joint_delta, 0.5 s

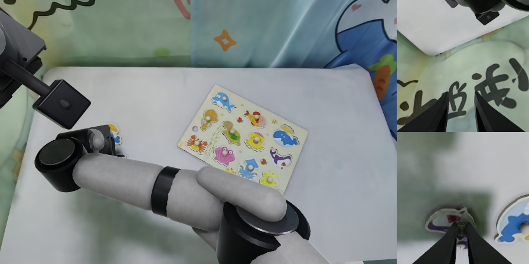R joints -44 -9 -74 -70 -27 60 -68, 419 133 21, 1 0 -100, 98 18 1, 11. L joints -116 40 -105 -98 6 17 -69, 446 185 314, 21 37 -91, -87 49 0, 27. Camera 251 -48 607, 37 -7 -93, -5 -100 6

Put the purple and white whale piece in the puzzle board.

R400686459323521354465489 L500500500500500500500501
